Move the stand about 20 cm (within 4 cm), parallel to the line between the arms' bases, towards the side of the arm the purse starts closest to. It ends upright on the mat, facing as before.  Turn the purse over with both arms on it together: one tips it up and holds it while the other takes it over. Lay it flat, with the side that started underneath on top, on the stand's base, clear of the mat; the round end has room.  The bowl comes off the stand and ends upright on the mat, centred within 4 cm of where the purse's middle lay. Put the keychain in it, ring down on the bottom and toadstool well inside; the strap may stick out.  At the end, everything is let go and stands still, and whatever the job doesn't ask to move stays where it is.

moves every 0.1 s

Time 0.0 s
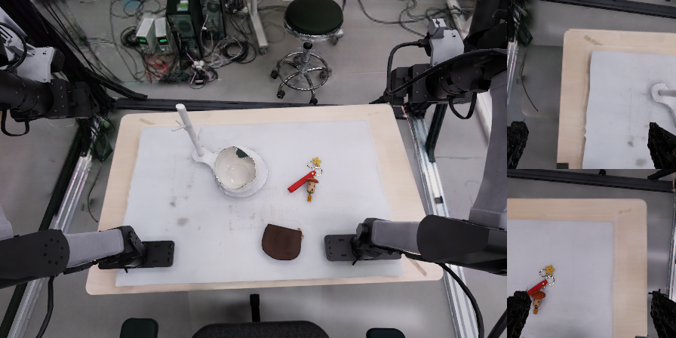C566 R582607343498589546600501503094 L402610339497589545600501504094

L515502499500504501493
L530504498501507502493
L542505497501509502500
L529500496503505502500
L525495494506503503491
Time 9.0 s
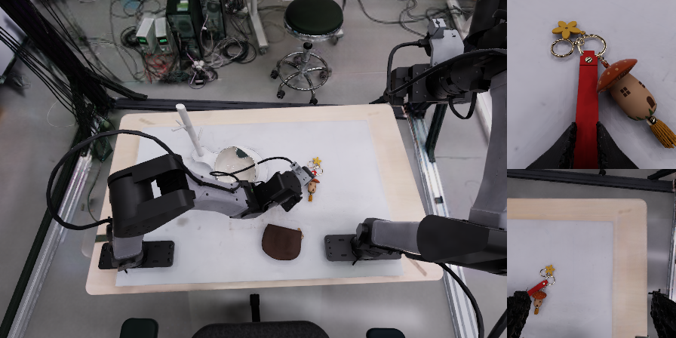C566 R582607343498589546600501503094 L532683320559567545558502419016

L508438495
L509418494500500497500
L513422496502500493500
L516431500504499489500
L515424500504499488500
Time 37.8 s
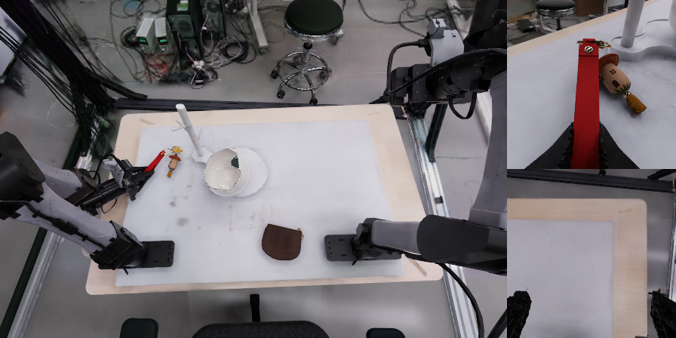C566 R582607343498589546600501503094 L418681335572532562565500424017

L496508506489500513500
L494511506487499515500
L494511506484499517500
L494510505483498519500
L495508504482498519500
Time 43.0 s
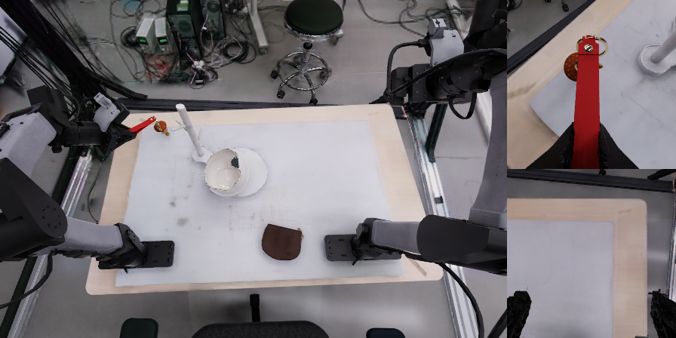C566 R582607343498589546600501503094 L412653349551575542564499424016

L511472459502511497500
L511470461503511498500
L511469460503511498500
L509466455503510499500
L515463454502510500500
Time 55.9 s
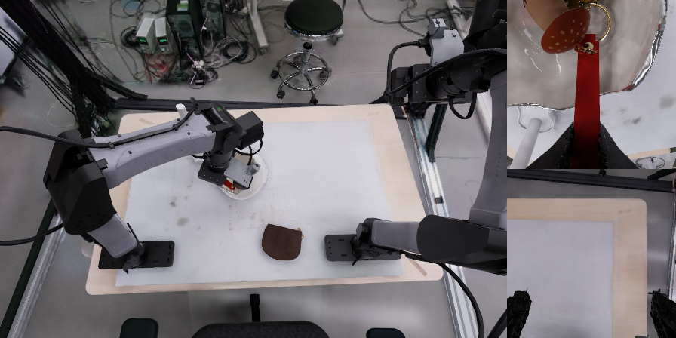C566 R582607343498589546600501503094 L471662320479598503467495406016

L511509510502501496500
L511509510502501496500
L510509509502500497500
L508508508
L505507505
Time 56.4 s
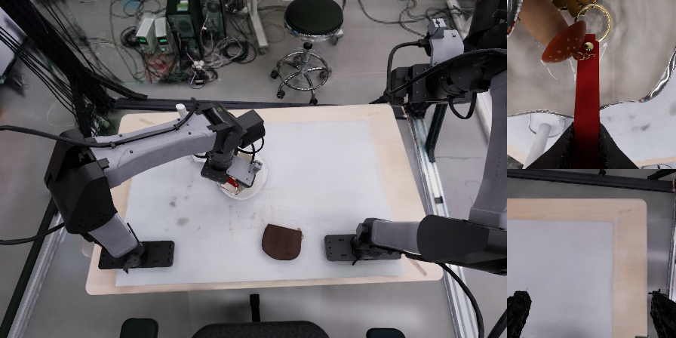C566 R582607343498589546600501503094 L474663323482598505466498406016

L502506502
L502503502
L501501501
L501500501
hold
hold
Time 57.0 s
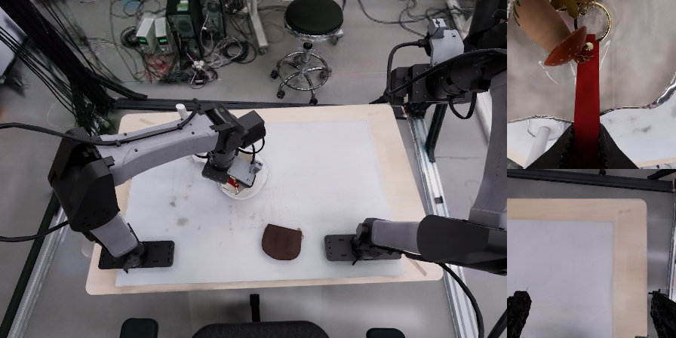C566 R582607343498589546600501503094 L474664323481598505466498406016

L501499501500500499519
L501499501500500500519
L499499499499500500512
L497499497
L497499497
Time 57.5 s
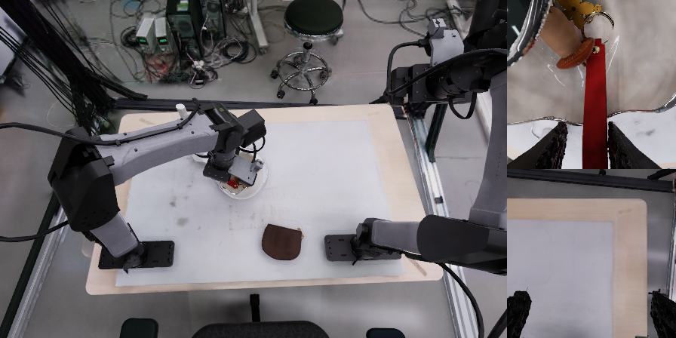C566 R582607343498589546600501503094 L475664324483598506466500406034

L497499497
L495480498498500499500
L493462499497500497500
L499447492498500494507
L505439482499500492507
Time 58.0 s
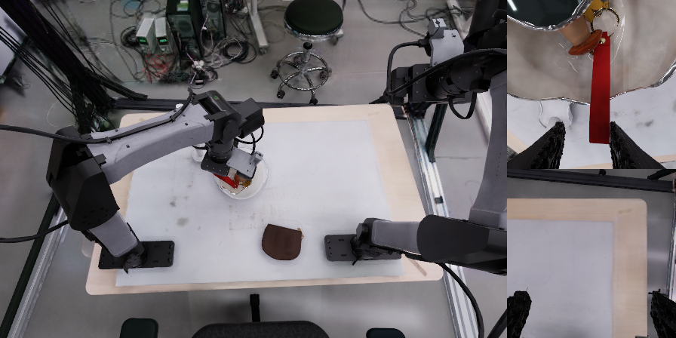C566 R582607343498589546600501503094 L475657326485599505467500406039

L510451465500500490521
L514464453500499488518
L517476447499497488509
L510486460498496491500
L511490463497494490518
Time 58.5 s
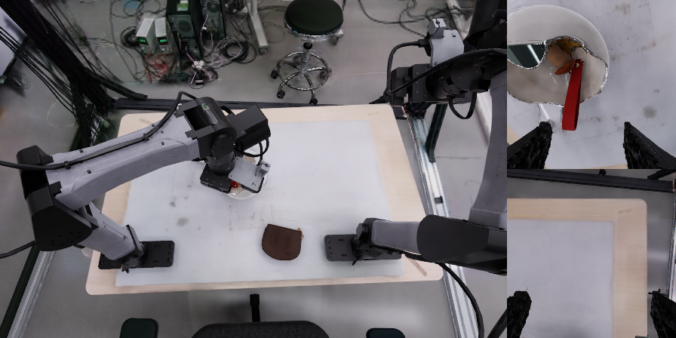C566 R582607343498589546600501503094 L481646313496600507464505407057

L513491461497494488518
L518489454498494485509
L525489452498495482519
L529491455497494481519
L527494464496493483510
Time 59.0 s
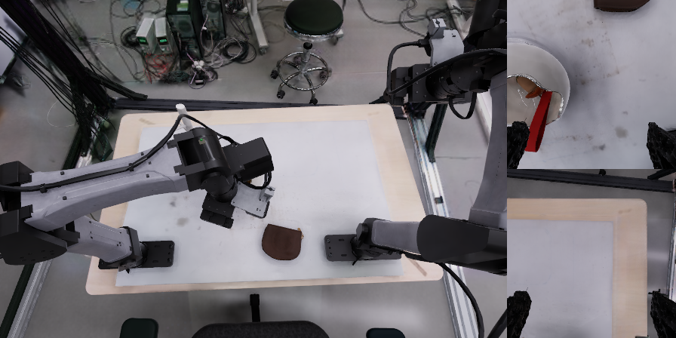C566 R582607343498589546600501503094 L486647296506600503467505406093

L531499468495493483500
L536502469495494483500
L537502470495495483500
L541505473494496484500
L544510477494496485500
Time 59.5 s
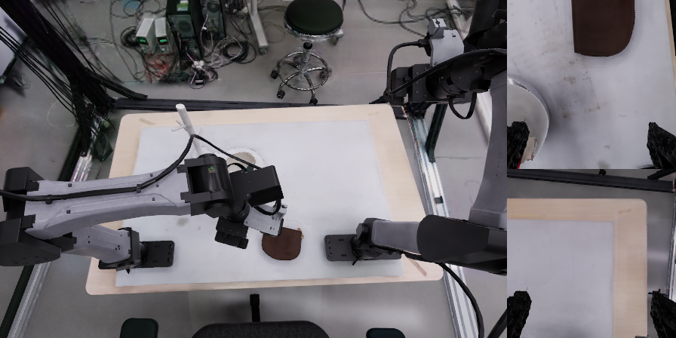C566 R582607343498589546600501503094 L494650287516599499471504404093

L545515479494496487500
L537514482495497490500
L533513484495497491500
L529509485495498491500
L528510485495498492500
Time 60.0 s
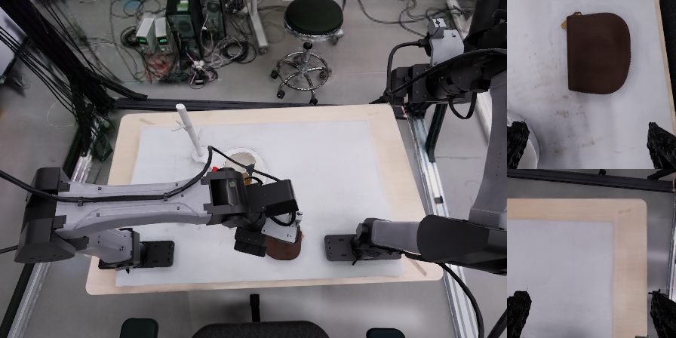C566 R582607343498589546600501503094 L505657282524597496474503404093

L525510484495499493500
L522508485496499493500
L519506486496499493500
L518504487497499494500
L517504488497499494500
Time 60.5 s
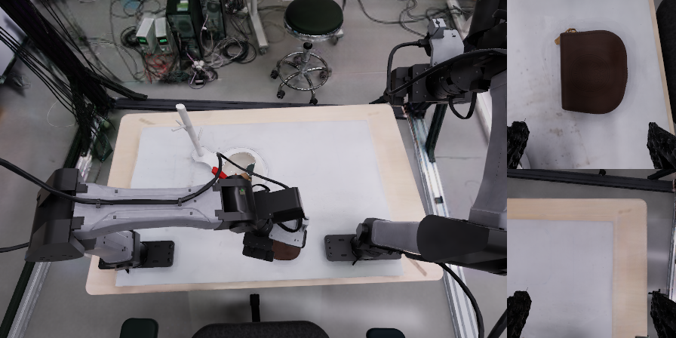C566 R582607343498589546600501503094 L509660280526596494474501403093

L517505488497499495500
L517504488496499494500
L514503489496499495500
L512501490497500495500
L510500490497500496500
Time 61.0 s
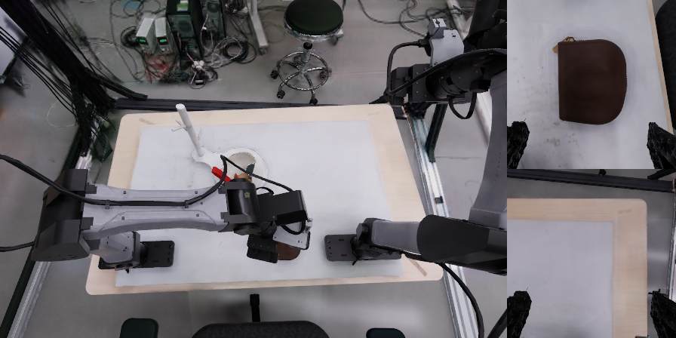C566 R582607343498589546600501503094 L511662279528596494475501403093

L509500490497500496500
L509500490497500496500
L509499491498500496500
L507499492498500497500
L505500496
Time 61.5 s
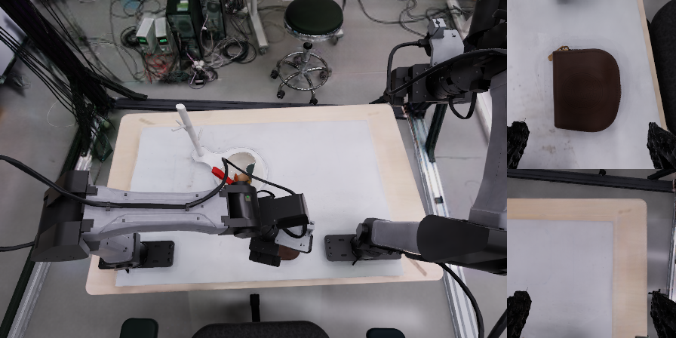C566 R582607343498589546600501503094 L513662277530595492474500403093

L503500498
L501501500
hold
hold
hold
L504514501
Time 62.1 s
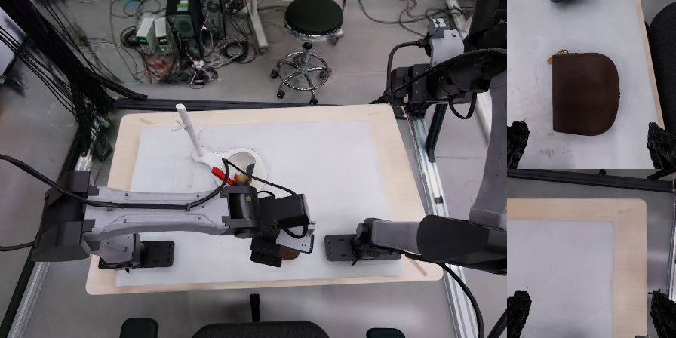C566 R582607343498589546600501503094 L514662277531595491475499403093

L509528502
L514540502
L513530503
L513523503501500497500
L513519503501500495500
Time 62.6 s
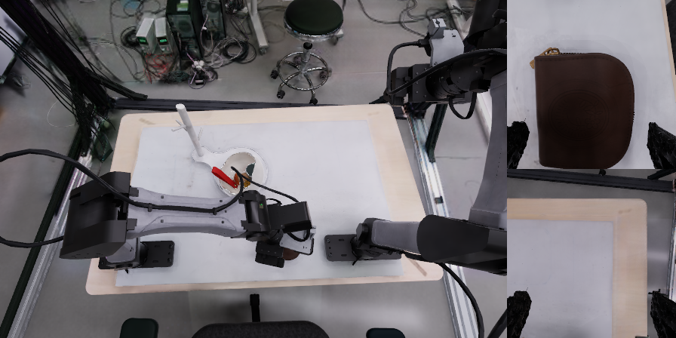C566 R582607343498589546600501503094 L516675277528596491475498403093

L510523503501500496500
L506527502
L505516502
L507505503501500497500
L507497503501500497500
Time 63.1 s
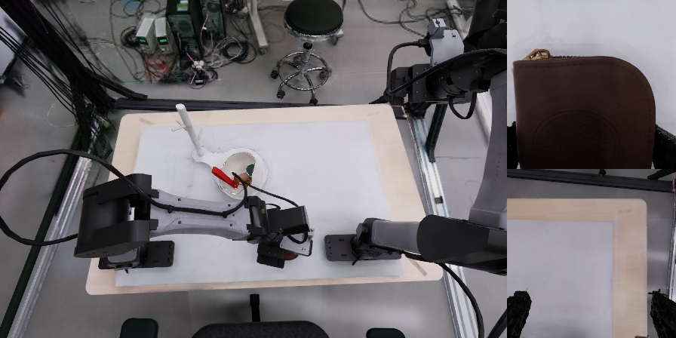C566 R582607343498589546600501503094 L517683277530595491475499403093

L504498503
L503499502501500499479
L502499502501500499479
L502499502501500499489
L502499502501500499495
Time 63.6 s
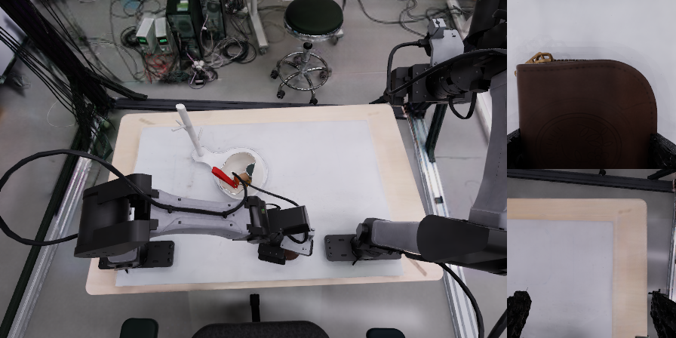C566 R582607343498589546600501503094 L518683277530595491475499403078

L502499502501500499495
L501499502501500499495
L501484502500499496505
L502469502500498493500
L502459501500498490500
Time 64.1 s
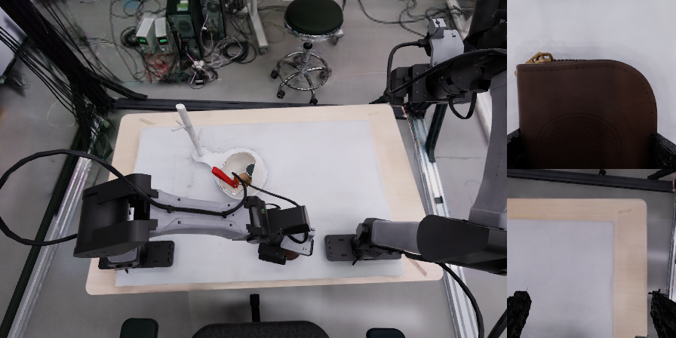C566 R582607343498589546600501503094 L518682277532594491475499403078

R485502498499499503500 L502456500499498487500
R470504497498499505500 L501460500499497485500
R458506495498498508500 L501469500498496485500
R470506493497501506500 L503476500498497488500
R473505489497503506495 L507474501497497486500
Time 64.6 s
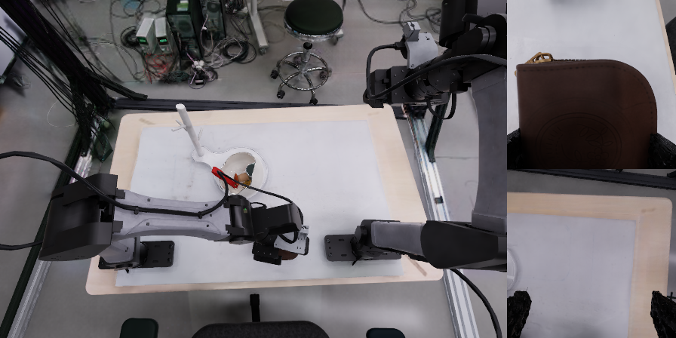C566 R571609343491590544599507508093 L517675277541591492477502403078

R469504487497503507495 L509470501497497484500
R460506483496501508500 L507468501497497481500
R474505486497503506500 L508469501498497484500
R476505484496504506500 L509467502498497482500
R473506482496504506500 L509466502497497480500
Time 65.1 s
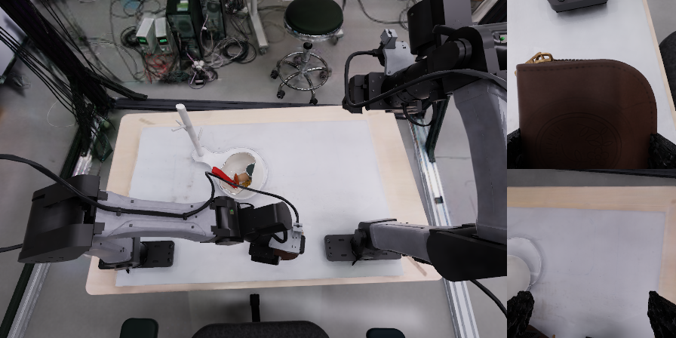C566 R559610340483590540599514509089 L516673276550586492479503402078

R464507477495502507500 L506465501497497478500
R476505482496503505500 L508467502498497482500
R479505482496504504495 L511464502498497480500
R477507479495504504495 L511463502497497477500
R470509472493502505500 L507463501497497475500
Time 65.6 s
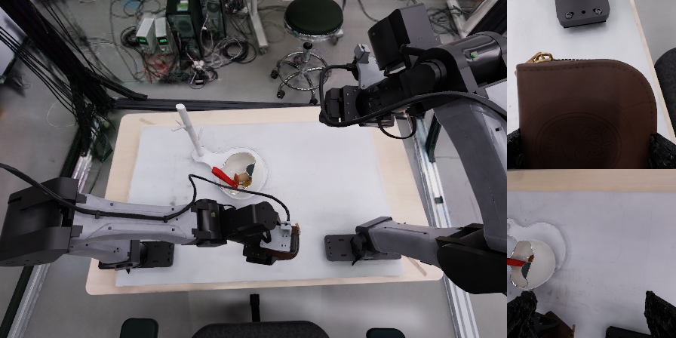C566 R544613331474591533597523511085 L514669276563577492483504402078

R481506480495503504500 L509464502497497479500
R484505479495505503500 L513461502498497477500
R482507474494504503500 L514459502498497476500
R475508466493502504500 L510459502497496474500
R486507475495504502500 L510461502498497478500
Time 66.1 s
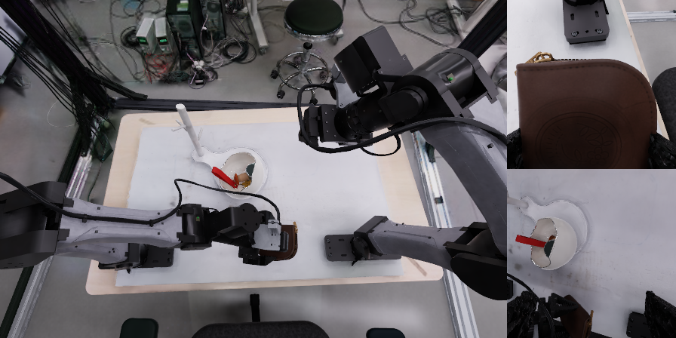C566 R533615321468591525595529512085 L514667276575566493487504401078

R489506475495505502494 L511458503498497476500
R488508472494505502494 L512456503498497474500
R484510464493503502500 L509455503498496472500
R491507475495504501500 L510458503498497476500
R493506475495505500500 L510454503498497475500
